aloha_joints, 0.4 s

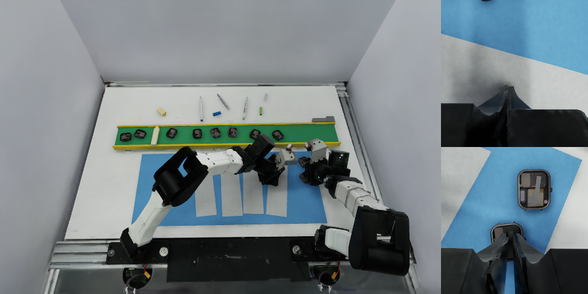R joints -10 69 23 -4 -20 -21, 274 -303 32, 66 23 -72, 34 -94 0, 3. L joints -55 131 91 -8 33 11, 244 -184 22, -11 -76 -64, -96 -7 26, 0. Camera -162 26 962, 52 0 -86, -1 -100 -1
[-0.959, 2.292, 1.582, -0.133, 0.570, 0.183, 0.00, -0.170, 1.211, 0.401, -0.068, -0.342, -0.368, 0.03]

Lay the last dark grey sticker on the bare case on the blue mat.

[-0.962, 2.302, 1.592, -0.165, 0.571, 0.186, 0.00, -0.169, 1.214, 0.397, -0.066, -0.342, -0.367, 0.18]
